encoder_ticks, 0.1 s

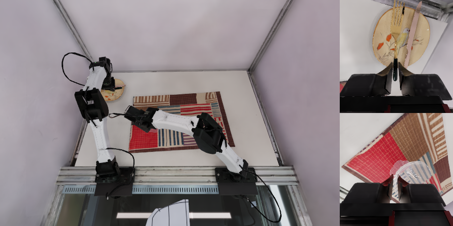R joints 66 131 111 -43 16 3, 251 150 83, 43 29 -85, 81 -54 23, 10. L joints 7 141 130 -65 -20 -90, 525 404 77, 18 36 -91, 96 13 24, 13. Camera -123 2 860, 51 3 -86, 0 -100 -3
2797,3539,3309,1558,2231,2077,10,2131,3655,3525,1306,1815,1028,13

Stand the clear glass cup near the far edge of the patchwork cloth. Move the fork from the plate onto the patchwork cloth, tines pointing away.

2797,3520,3323,1553,2237,2073,0,2131,3654,3555,1286,1816,1027,0
